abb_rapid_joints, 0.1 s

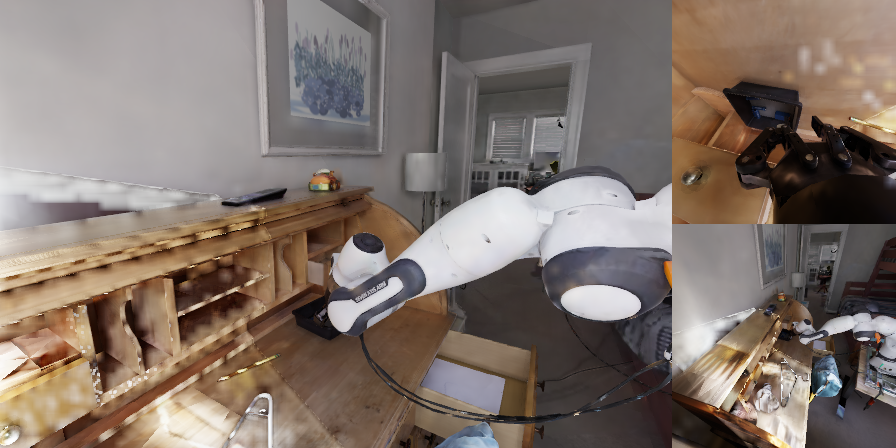R joints 41 64 -38 -78 34 165 -12, 844 152 84, 60 -13 -79, -15 95 -27, 45. Camera 167 679 543, 75 -63 -21, -64 -76 -1
MoveAbsJ [41.4,64.0,-38.0,-78.0,34.3,164.9,-11.9], vmax, fine, tool0;
g_MoveTo 45.2;

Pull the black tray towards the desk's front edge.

MoveAbsJ [37.8,69.3,-37.0,-70.3,34.1,163.3,-10.8], vmax, fine, tool0;
g_MoveTo 45.3;
